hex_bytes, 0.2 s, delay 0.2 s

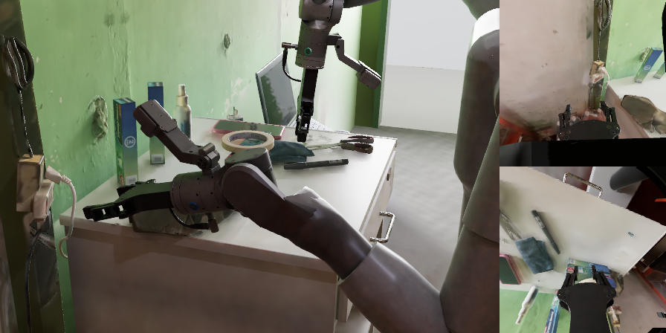R 106 449 1284, -11 99 -2, 2 -1 -100, 33. L -209 426 904, -85 30 44, 46 0 89, 72. Camera 572, 0 38 93, 100 0 0

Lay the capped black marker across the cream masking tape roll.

85D79F8387ED7E37D2894800800800800800800000
